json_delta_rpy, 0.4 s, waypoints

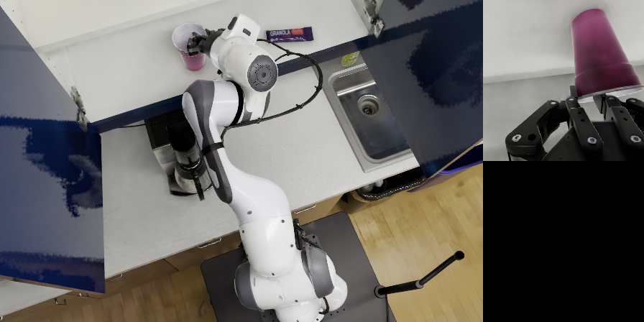R 635 72 760, 80 16 -58, -10 99 13, 29. Camera -46 209 1693, 32 -12 -94, -34 -94 0

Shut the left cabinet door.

{"arm": {"position": {"x": -1.7, "y": 0.4, "z": 0.9}, "rotation": {"roll": -0.1, "pitch": -0.4, "yaw": 0.0}, "grip": 0.38}}
